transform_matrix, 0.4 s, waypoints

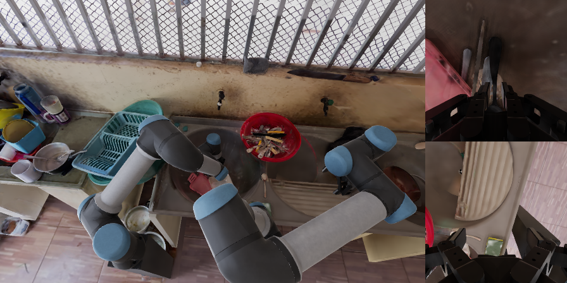R 267 -494 294, -2 3 -100, -97 -23 2, 85. L 514 -57 -193, -19 -12 -97, 69 -72 -5, 18. Camera -118 -49 1072, 56 2 -83, 8 -100 2
right matrix: 0.228 -0.973 -0.024 0.267 -0.973 -0.229 0.033 -0.494 -0.038 0.016 -0.999 0.294; gripper: 0.085
left matrix: 0.696 0.692 -0.191 0.514 0.684 -0.720 -0.118 -0.057 -0.219 -0.049 -0.974 -0.193; gripper: 0.018

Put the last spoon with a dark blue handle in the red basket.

right matrix: 0.228 -0.973 -0.024 0.267 -0.973 -0.229 0.034 -0.494 -0.039 0.016 -0.999 0.294
left matrix: 0.684 0.702 -0.200 0.508 0.693 -0.710 -0.123 -0.059 -0.228 -0.054 -0.972 -0.210
